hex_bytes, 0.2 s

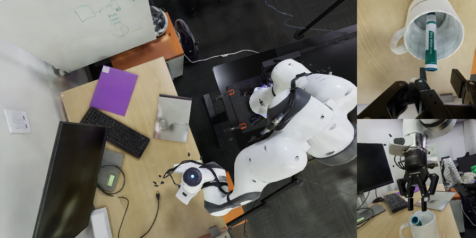R 74 962 -291, 6 92 -39, 99 -1 14, 39. Camera 1126, 0 100 9, 100 0 0

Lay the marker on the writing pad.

8057FA8648008008008BA
